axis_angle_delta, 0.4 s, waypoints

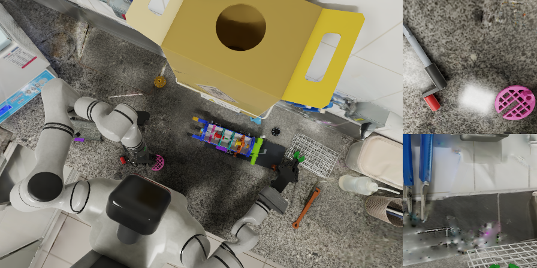R 348 -415 64, 94 -30 -17, -30 -95 0, 8. L 117 94 80, -32 -13 -94, 39 -92 0, 12. Camera 216 -84 933, 10 4 -99, 41 -91 0

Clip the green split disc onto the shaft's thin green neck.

right position: 0.0 0.0 2.0; rotation: -0.60 0.10 0.80 0.3; gripper: 0.0
left position: 0.0 0.0 0.0; rotation: -0.23 0.96 0.14 0.1; gripper: 1.2
